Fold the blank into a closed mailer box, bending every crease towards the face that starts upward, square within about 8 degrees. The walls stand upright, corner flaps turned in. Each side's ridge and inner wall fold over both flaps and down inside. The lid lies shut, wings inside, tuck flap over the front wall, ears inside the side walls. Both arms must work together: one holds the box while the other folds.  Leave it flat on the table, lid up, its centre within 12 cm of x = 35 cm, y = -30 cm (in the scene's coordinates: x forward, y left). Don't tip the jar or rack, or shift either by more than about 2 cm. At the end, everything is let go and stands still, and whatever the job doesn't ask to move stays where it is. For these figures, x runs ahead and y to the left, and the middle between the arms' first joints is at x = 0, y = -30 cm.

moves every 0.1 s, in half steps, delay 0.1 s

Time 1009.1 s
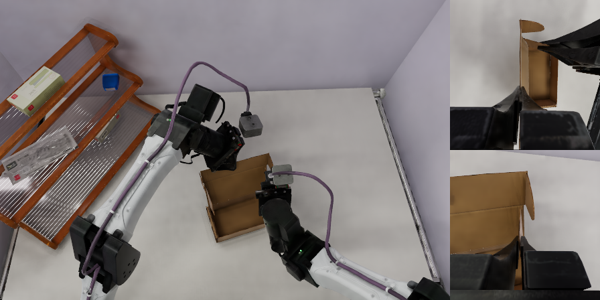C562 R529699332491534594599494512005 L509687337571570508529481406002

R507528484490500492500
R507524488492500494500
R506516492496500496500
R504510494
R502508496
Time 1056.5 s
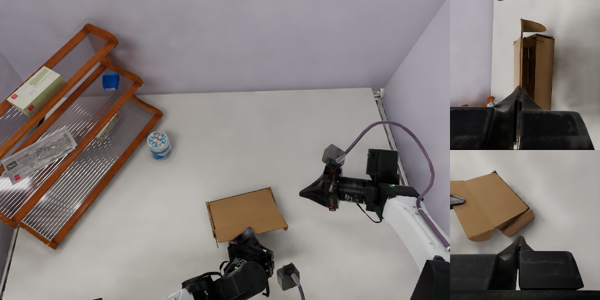C562 R550699326412538527537521590000 L519703303551541576514583446002

L502514498514500503500
L504512502518500503500
L506508504520500501500
L506502506522498501500
R494502500 L506496506520498499500
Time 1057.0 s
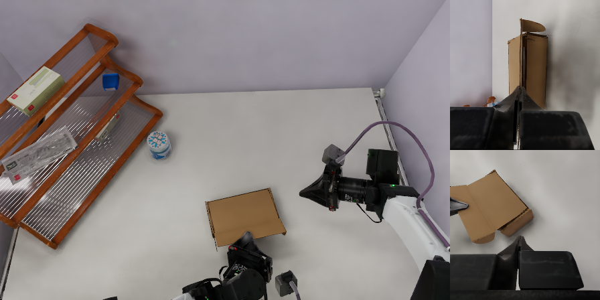C562 R550699326412538527537521590000 L519708301551539577510586450002

R488504501498500498500 L506492508518498499500
R484506501 L504490508518498499500
R482508501 L506490508516498497500
R488510501 L506490506514498497500
R490512500496502496500 L506490506514498497500
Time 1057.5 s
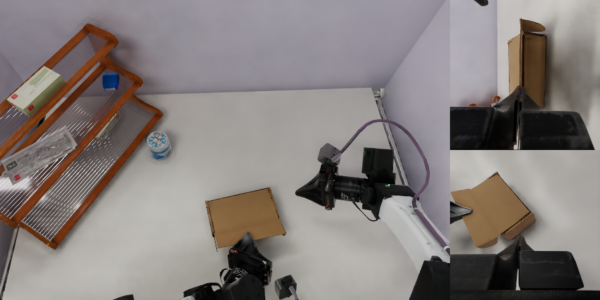C562 R547698326411538526535521591000 L519710301550534580509589456002

R488516497496502494500 L506492504514498497500
R486518497494502494500 L504494504514498499500
R486518497494504494500 L504494504514498499500
R490518498494504496500 L504492504512500499500
R492518498494504496500 L504492504512500499500
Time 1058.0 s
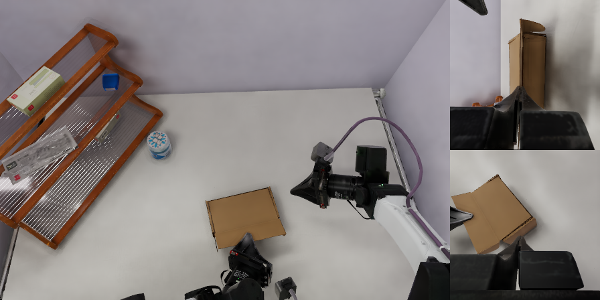C562 R544699327411539525535520592000 L519711301549531581508591460002

R490518498494504496500 L504494504512500499500
R486520497494504496500 L504496504512498499500
R486522497494504494500 L504496502512498499500
R490522498494504494500 L504494502510498496500
R492522498496504494500 L504494504510500496500
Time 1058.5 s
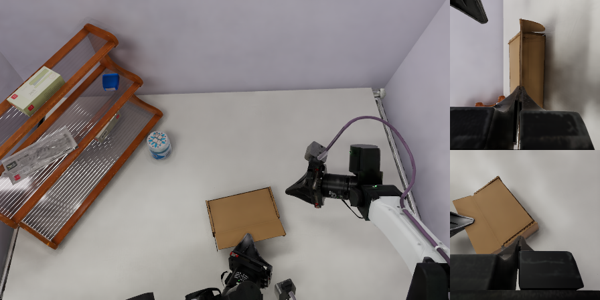C562 R541699327412540525535521591000 L519712301549528582507593464002

R490522498496504496500 L504494504510500498500
R488522497494504496500 L504496502510500498500
R486522499494504494500 L504496502512500499500
R490520500494504494500 L504496502510500498500
R498520500496504496500 L504494502508500498500
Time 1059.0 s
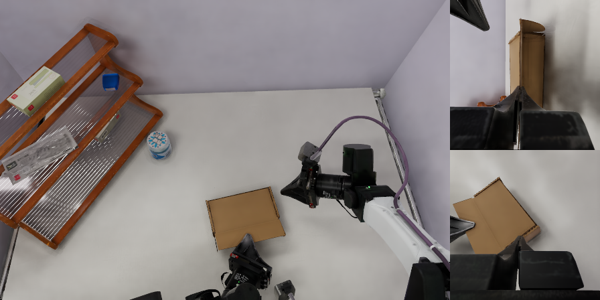C562 R537700327412541524535521591000 L519713301549526583506594467002

R502516500496504496500 L504490502506500498500
R506516500498504496500 L504490502506500496500
R506516500496504496500 L504490502506498496500
R506516500496504496500 L504490502506498496500
R504514498 L504490502
